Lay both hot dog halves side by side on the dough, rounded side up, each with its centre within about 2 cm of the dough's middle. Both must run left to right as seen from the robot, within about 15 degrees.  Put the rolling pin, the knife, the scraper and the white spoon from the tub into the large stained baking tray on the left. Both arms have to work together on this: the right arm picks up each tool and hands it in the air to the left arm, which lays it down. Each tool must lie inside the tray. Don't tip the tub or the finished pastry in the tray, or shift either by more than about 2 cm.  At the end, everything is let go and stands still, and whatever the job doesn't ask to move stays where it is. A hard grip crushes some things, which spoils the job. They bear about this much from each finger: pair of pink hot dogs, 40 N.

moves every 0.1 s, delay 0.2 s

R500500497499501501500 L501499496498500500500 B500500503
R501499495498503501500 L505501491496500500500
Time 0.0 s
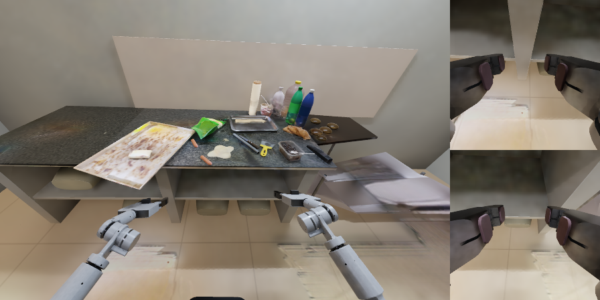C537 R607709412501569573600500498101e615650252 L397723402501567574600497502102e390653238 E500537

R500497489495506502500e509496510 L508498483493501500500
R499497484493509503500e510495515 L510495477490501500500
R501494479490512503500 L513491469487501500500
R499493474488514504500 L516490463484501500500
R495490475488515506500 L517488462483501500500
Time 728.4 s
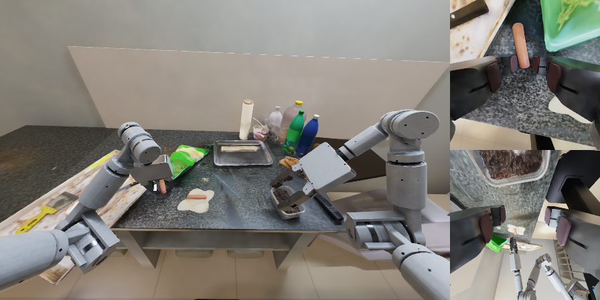C537 R563639354442582502499501400100e632613303 L424670385494596527598500522041e394621308 E500537

L500500500500500500505
hold
hold
hold
hold
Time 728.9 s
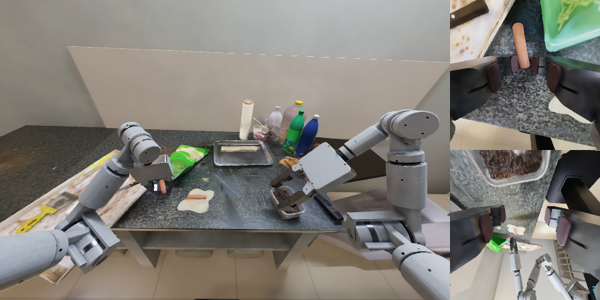C537 R563639354442582502499501400100e632613303 L424670385494596527598500522047e394620308 E500537

hold
L500499500500500500506
hold
hold
L500500500500500500506
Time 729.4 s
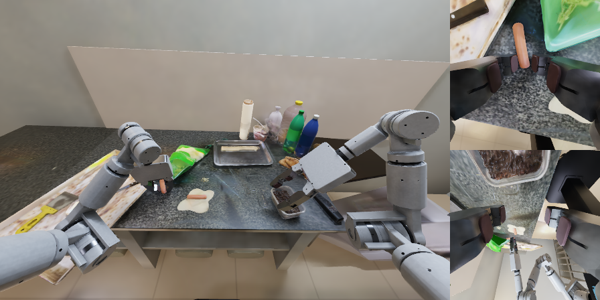C537 R563639354442582502499501400100e632613303 L424670385494596527598500522040e394620308 E500537

hold
hold
L500501501500500500479
L500503501500500500472
L500503501
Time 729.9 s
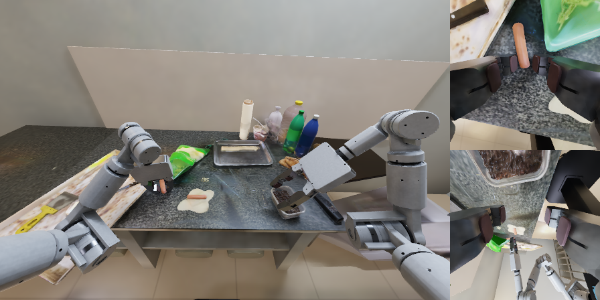C537 R563639354442582502499501400100e632613303 L424670385494596527598500522019e394621308 E500537

L500503501
hold
hold
hold
hold
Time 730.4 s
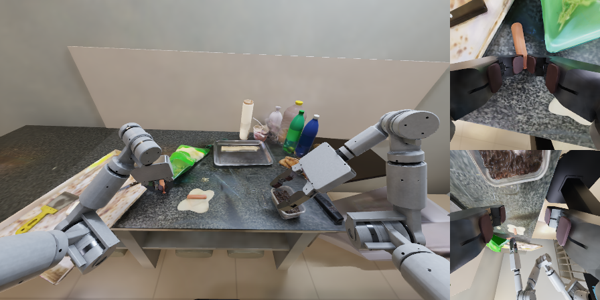C537 R563639354442582502499501400100e632613303 L424671385494596527598500522016e393621308 E500537

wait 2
L500498496
L501496491
L503495488
L504495486
L505495482
L506494479e513508493
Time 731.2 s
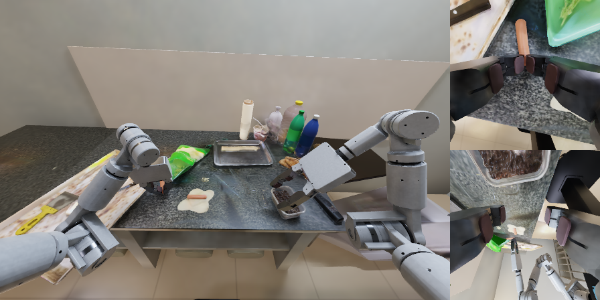C537 R563639354442582502499501400100e632613303 L424669381494596527598500522016e395622306 E500537

L507494477e515509492
L508495476
L506496481
L507498485
L506500491
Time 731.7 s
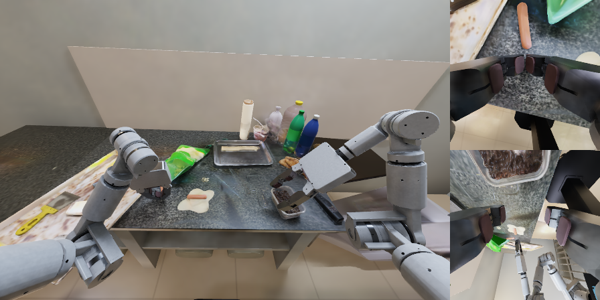C537 R563639354442582502499501400100e632613303 L426666371493596528598501522016e404627302 E500537

L504501496
L501500499
hold
hold
hold
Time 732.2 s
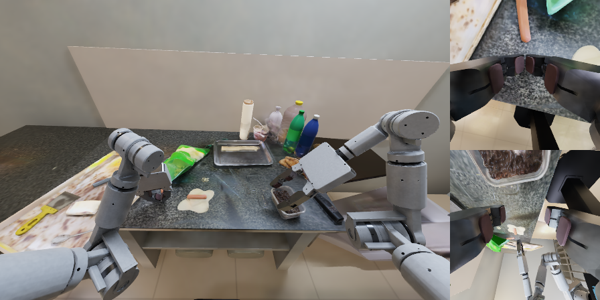C537 R563639354442582502499501400100e632613303 L427666368493596527597500522016e416629298 E500537

hold
L499499504498501500533
L499497507497502500533
L497494515493504499511
L496493521490506498500e483466534
L494491525489505497506e477460536
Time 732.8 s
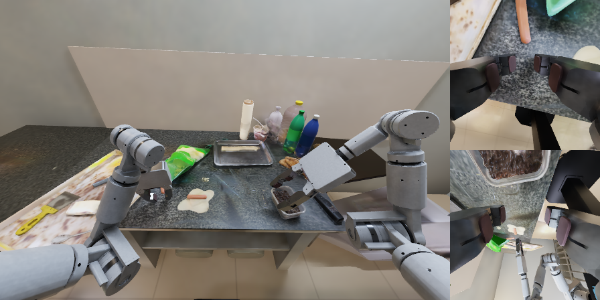C537 R563639354442582502499501400100e632613303 L427666370495598521598501519043e414624302 E500537

L492492525489505498500
L492497522494503499500
L493502519498501500505
L494507512e482492507
L495508509e481496504
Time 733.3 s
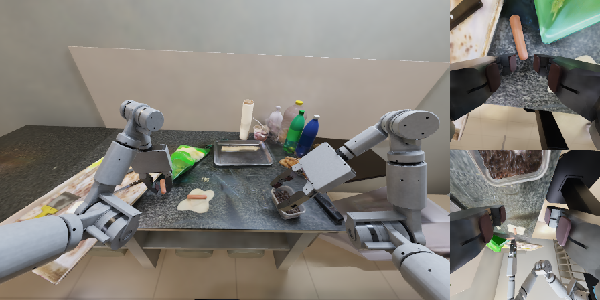C537 R563639354442582502499501400100e632613303 L424665382499600507599500511049e407609315 E500537

L494509506500500501505
L498509502
L499509500
L500508500
L500504500e492501500
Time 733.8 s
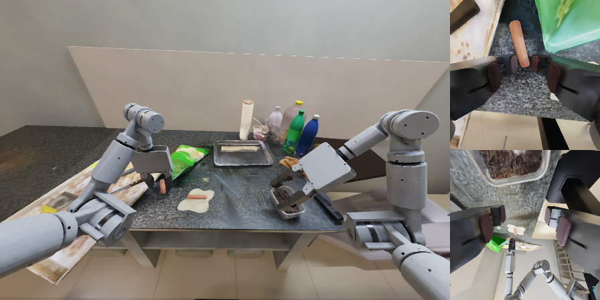C537 R563639354442582502499501400100e632613303 L423669385499600507599500510048e402609316 E500537

Le492499501
L498500500
hold
hold
hold
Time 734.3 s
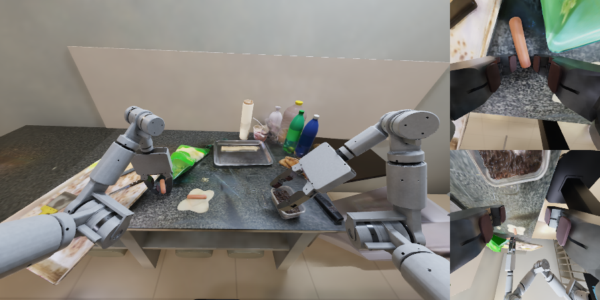C537 R563639354442582502499501400100e632613303 L423671385499600507599501510046e401609315 E500537

L500500500500500500505
hold
hold
L500499500500500500506
hold
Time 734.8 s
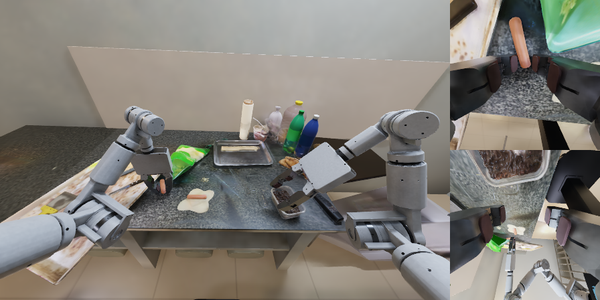C537 R563639354442582502499501400100e632613303 L423671385499600507599501510050e401609315 E500537

hold
L500500500500500500506
hold
hold
L500499500500500500507
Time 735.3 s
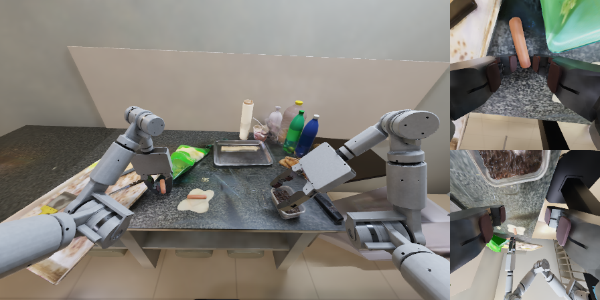C537 R563639354442582502499501400100e632613303 L423671385499600507599501510043e401609315 E500537

hold
hold
L500500500500500500507
hold
hold
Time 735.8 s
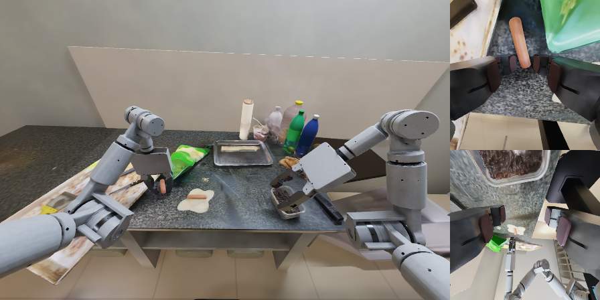C537 R563639354442582502499501400100e632613303 L423671385499600507599501510049e401609315 E500537

L500500500500500500506
hold
hold
L500499500500500500507
hold
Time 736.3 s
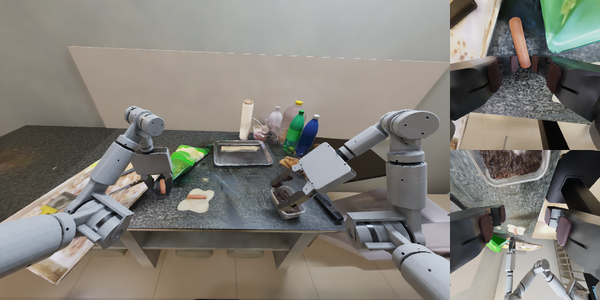C537 R563639354442582502499501400100e632613303 L423671385499600507599501510050e401609315 E500537

hold
L500500500500500500506
hold
hold
L500499500500500500506
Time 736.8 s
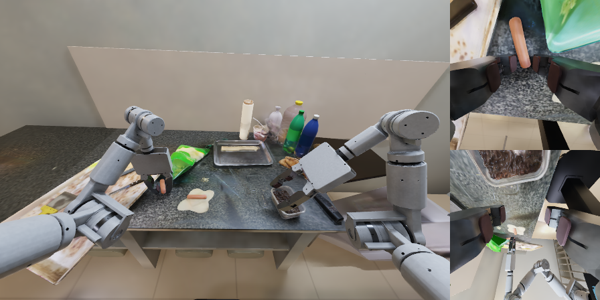C537 R563639354442582502499501400100e632613303 L423671385499600507599501510043e401609315 E500537

hold
hold
L500500500500500500505
hold
hold
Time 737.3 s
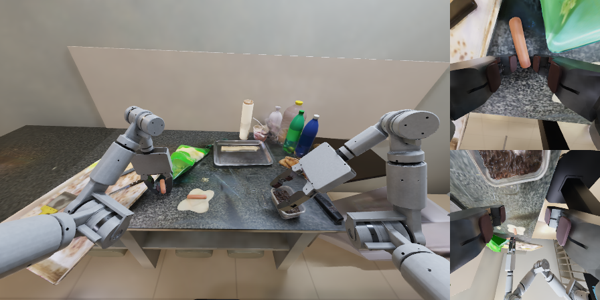C537 R563639354442582502499501400100e632613303 L423671385499600507599501510049e401609315 E500537

L500500500500500500505
hold
hold
L500500500500500500506
hold
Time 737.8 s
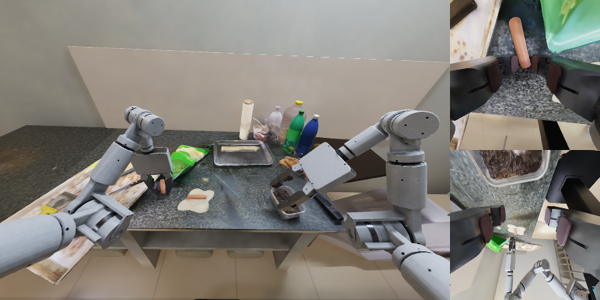C537 R563639354442582502499501400100e632613303 L423671385499600507599501510050e401609315 E500537

hold
L500499500500500500505
hold
hold
L500500500500500500505
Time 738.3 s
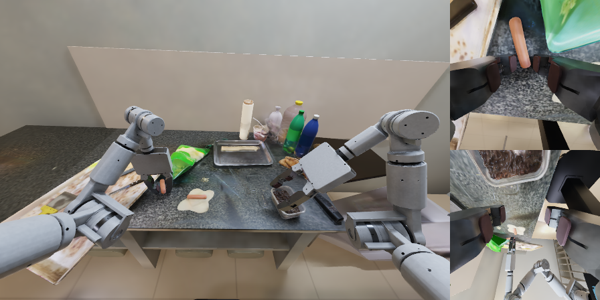C537 R563639354442582502499501400100e632613303 L423671385499600507599501510043e401609315 E500537

hold
hold
L500499500500500500505
hold
hold
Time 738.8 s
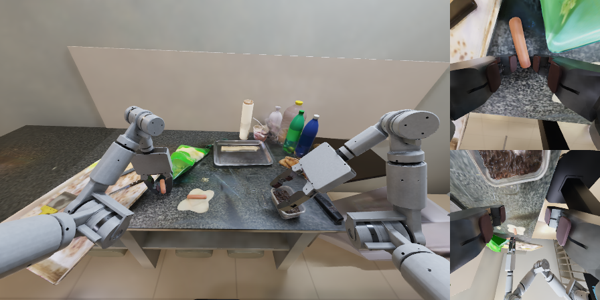C537 R563639354442582502499501400100e632613303 L423671385499600507599501510049e401609315 E500537

L500500500500500500505
hold
hold
L500500500500500500505
hold
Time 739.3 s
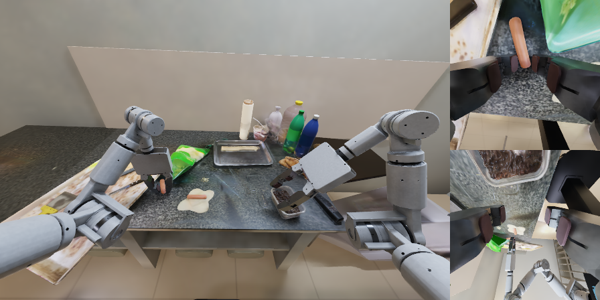C537 R563639354442582502499501400100e632613303 L423671385499600507599501510048e401609315 E500537

hold
hold
hold
hold
hold
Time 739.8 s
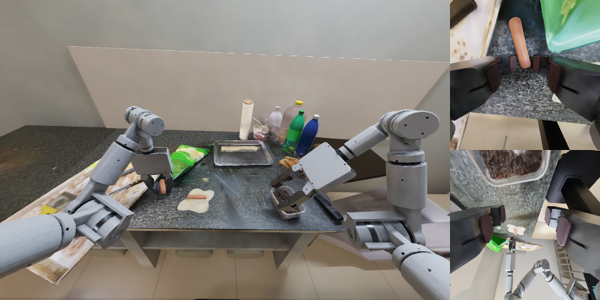C537 R563639354442582502499501400100e632613303 L423671385499600507599501510044e401609315 E500537

hold
hold
hold
hold
L500500500
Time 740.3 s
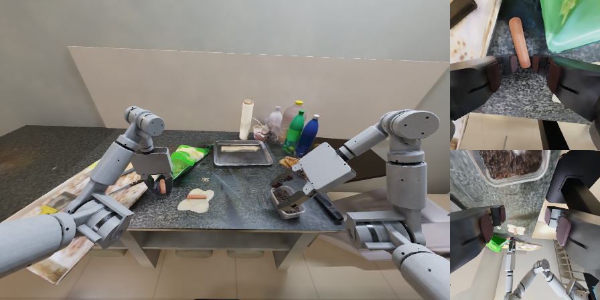C537 R563639354442582502499501400100e632613303 L423671385499600507599501510050e401609315 E500537

L500502501
L500501501500500500505
hold
hold
L500500500500500500506
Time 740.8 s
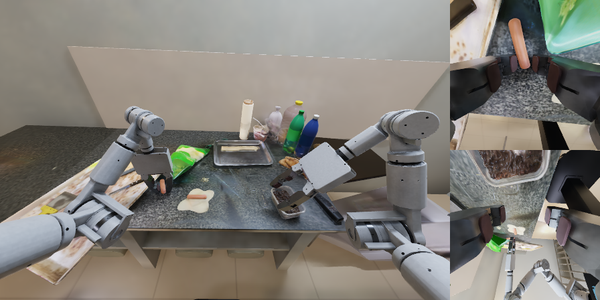C537 R563639354442582502499501400100e632613303 L423671385499600507599500510044e401609315 E500537

hold
hold
L500500500500500500507
hold
hold
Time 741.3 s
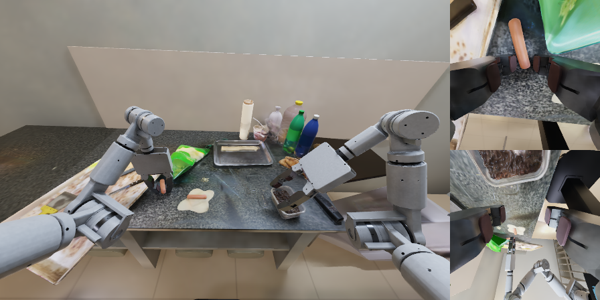C537 R563639354442582502499501400100e632613303 L423671385499600507599500510047e401609315 E500537

L500499500500500500506
hold
hold
L500500500500500500505
hold
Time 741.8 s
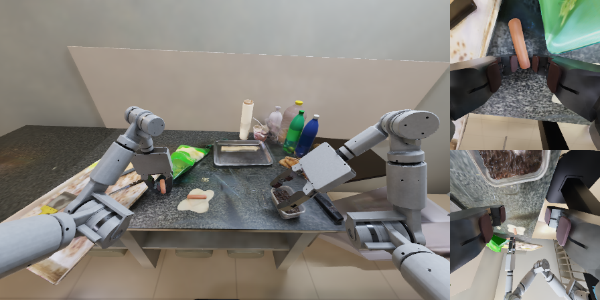C537 R563639354442582502499501400100e632613303 L423671385499600507599500511050e401609315 E500537

hold
L500500500500500500505
hold
hold
hold
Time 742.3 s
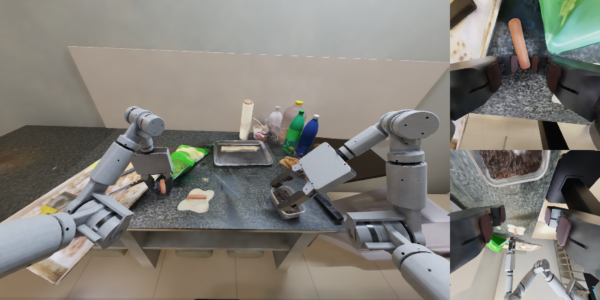C537 R563639354442582502499501400100e632613303 L423671385499600507599500511047e401609315 E500537

hold
L500500500500500500474
L500501500500500500472
L500502500500500500494
L500502500500500500509
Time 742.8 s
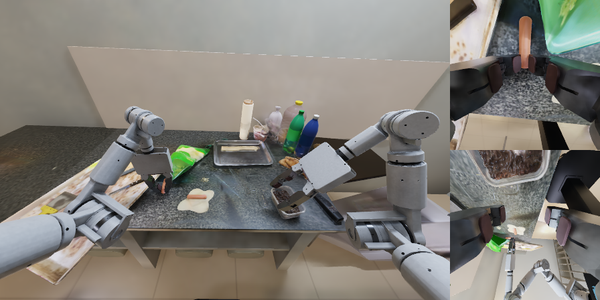C537 R563639354442582502499501400100e632613303 L423671385499600507599500511014e400609315 E500537

Le493499501
Le493498501
L498500500500500500505
hold
hold
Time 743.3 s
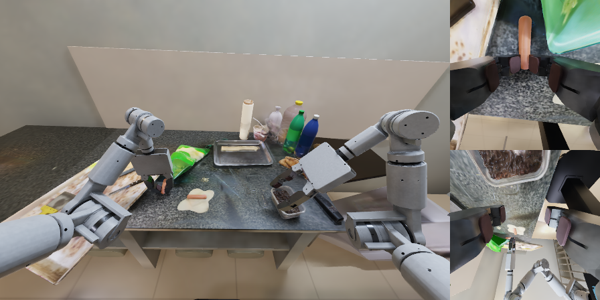C537 R563639354442582502499501400100e632613303 L423672385499600507599501510016e399610315 E500537

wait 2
L501498498
L501496496
L501495493
L501495491
L502496487
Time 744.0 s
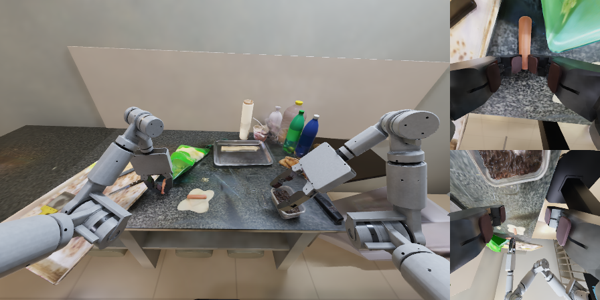C537 R563639354442582502499501400100e632613303 L423671384499600507599501510017e399610315 E500537

L502495482e496507495
L503495480e496508495
L502495481
L502495480
L503495480
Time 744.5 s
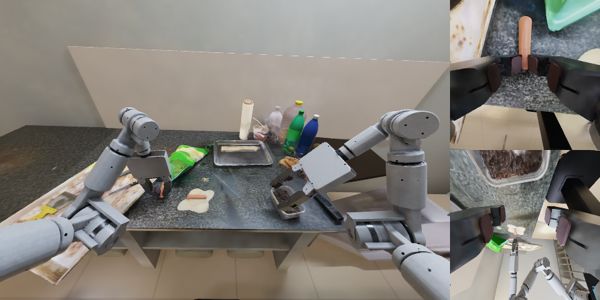C537 R563639354442582502499501400100e632613303 L424668375499600507599500511017e399614313 E500537

L503497484
L502497488
L501498494
hold
hold
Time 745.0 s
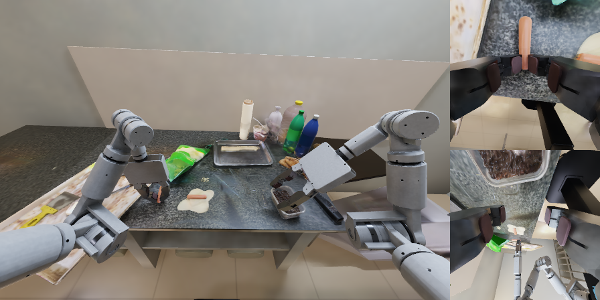C537 R563639354442582502499501400100e632613303 L424667367499600507599500510017e400617311 E500537

hold
L503499499500503500500
L505499498500507500500
L510498495500515500500
L515497493500521500500
L521496492500528500500
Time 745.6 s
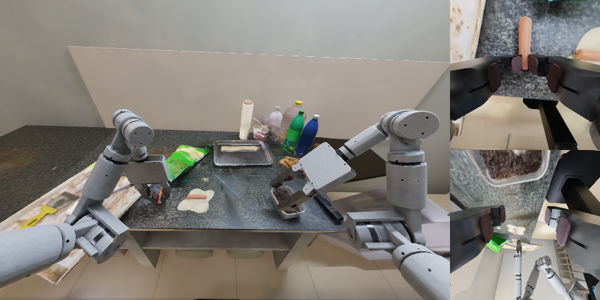C537 R563639354442582502499501400100e632613303 L427666366500600507600500499017e400616311 E500537

L525495492500534500500
L526495496500536500500
L526496499500537500500
L525497502500537500500
L525498505500537500500
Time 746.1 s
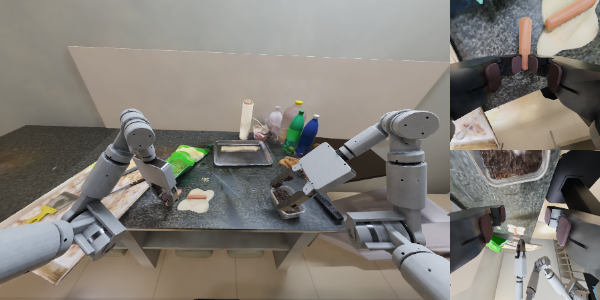C537 R563639354442582502499501400100e632613303 L441665363504600506580500440017e398612314 E500537

L525498508500537500500
L526498509501537500500
L524498509501533500500
L521498508500530501500
L515500506500522501500
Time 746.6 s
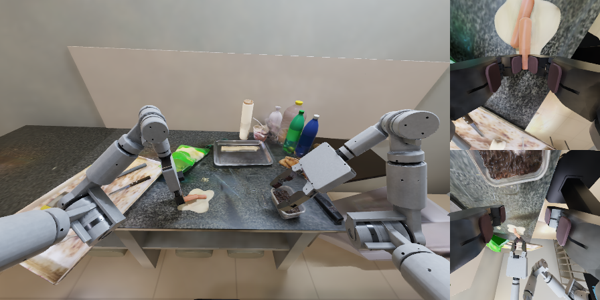C537 R563639354442582502499501400100e632613303 L454664366507600502524500403017e398603320 E500537

L510501504500516500500
L507504503500509500500
L506506503
L505507502
L504507501e497497501
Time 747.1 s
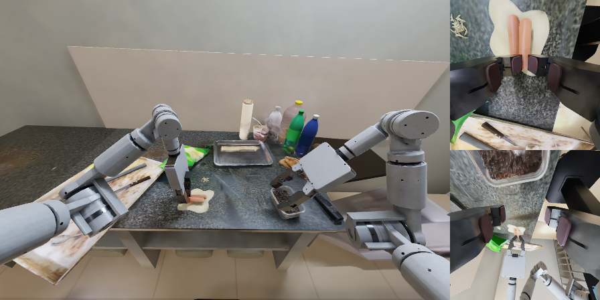C537 R563639354442582502499501400100e632613303 L460666368507600500498500400017e400597322 E500537

L502504500e496497501
hold
hold
hold
hold
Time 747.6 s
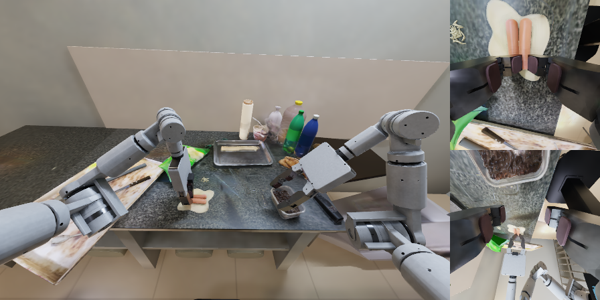C537 R563639354442582502499501400100e632613303 L462668368507600500497500400017e400597322 E500537

L500500500500500500525
L500499501500500500525
L500499501500500500510
hold
hold
hold
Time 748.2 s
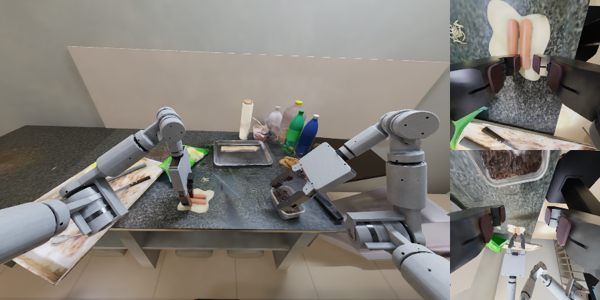C537 R563639354442582502499501400100e632613303 L462668368507600500497500400038e400596323 E500537

hold
L500496500
L500493500
L500487500
L500483500500500500506
L500485501
L501489500
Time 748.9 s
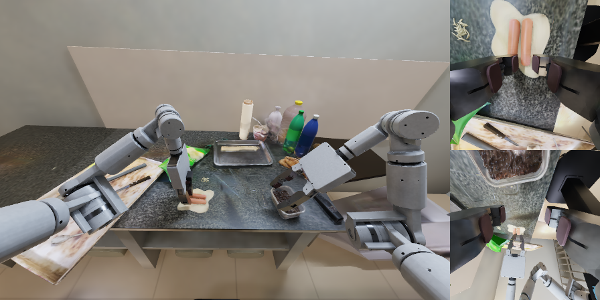C537 R563639354442582502499501400100e632613303 L461663369506600500497500400042e400594323 E500537

L501494500500500500507
L501498500
hold
L500500500500500500508
hold
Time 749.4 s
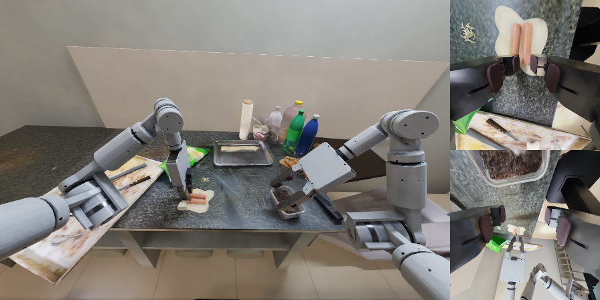C537 R563639354442582502499501400100e632613303 L461661369506600500497500400042e401592324 E500537

hold
L500499500500500500506
hold
L503496501500500499540
L506492501500500498540
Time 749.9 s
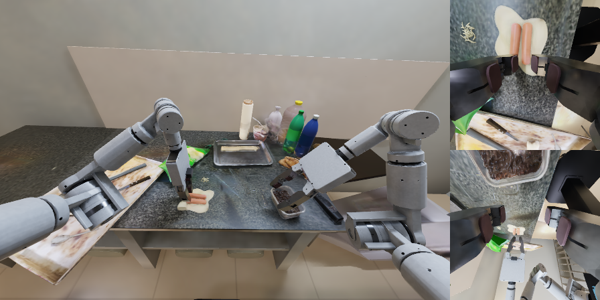C537 R563639354442582502499501400100e632613303 L461661369506600500497500400033e401591324 E500537

L513481504500500497536
L519473506500500495526
L521469506500500494511
L521469506500500495500
L516477505500500496500
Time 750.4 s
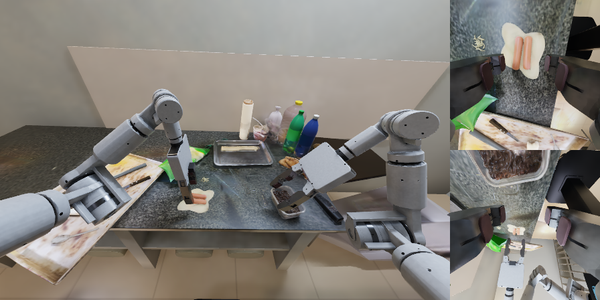C537 R563639354442582502499501400100e632613303 L468651370513599500498500400102e403587325 E500537

L510485503
L504493501
L500498501
hold
hold
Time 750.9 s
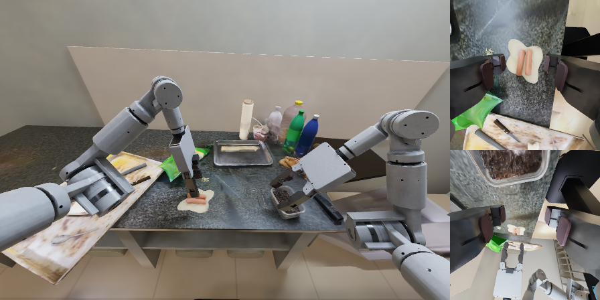C537 R563639354442582502499501400100e632613303 L473644372516599500498500400101e406582326 E500537

L499505500
L498512500
L496527501501500502500
L494539501501500504500
L493540499500500504500
L494537499499500504500
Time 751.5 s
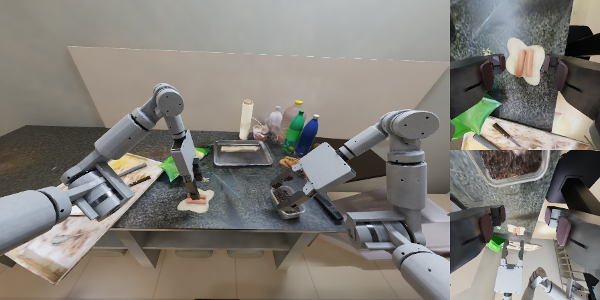C537 R563639354442582502499501400100e632613303 L472654372515599501498501400101e405586325 E500537

L496526500
L498517500
L499512500
L500510499
L500506500
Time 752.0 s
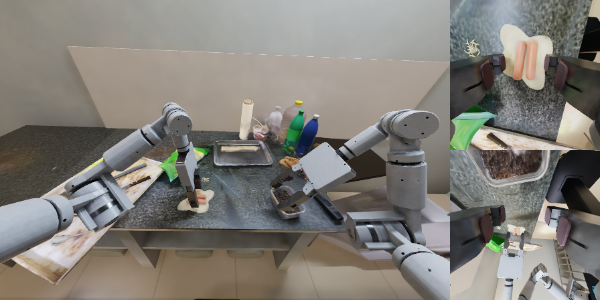C537 R563639354442582502499501400100e632613303 L471666372511599500498500400101e405593324 E500537

Le495498501
Le495497501
hold
hold
hold
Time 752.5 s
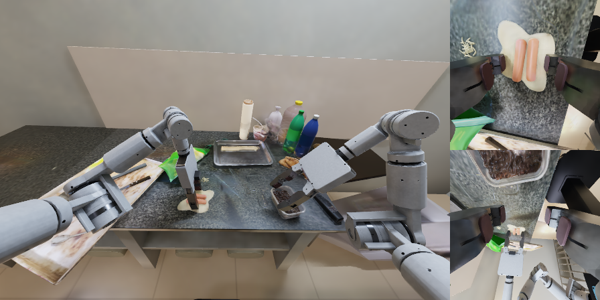C537 R563639354442582502499501400100e632613303 L470668372511599500497500400101e404593323 E500537

L500500499500500500462
L500501500501500500462
L500501500
L500502499
hold
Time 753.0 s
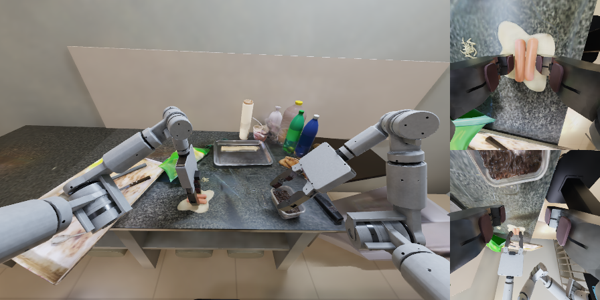C537 R563639354442582502499501400100e632613303 L471668372511599501497501400063e403594323 E500537

L500500500500500500506
hold
hold
L500500500500500500506
hold
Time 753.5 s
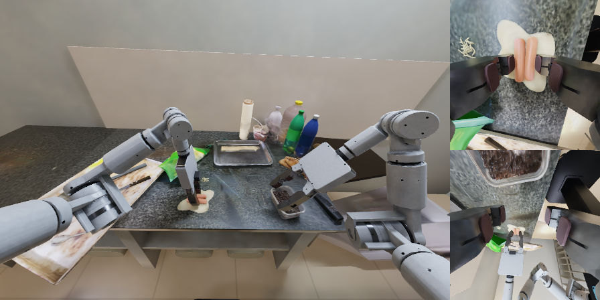C537 R563639354442582502499501400100e632613303 L470669372511599500497501400064e403594323 E500537

hold
L500500500500500500506
hold
hold
L500499500500500500506
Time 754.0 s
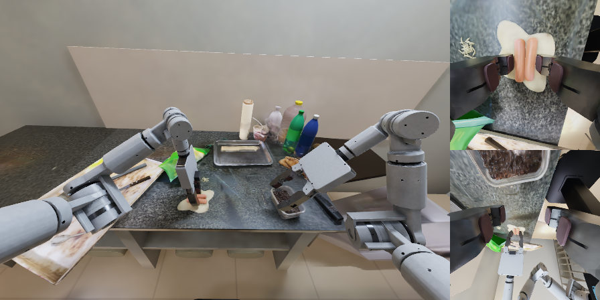C537 R563639354442582502499501400100e632613303 L471669372511599500497501400058e403594323 E500537

hold
hold
L500500500500500500506
hold
hold
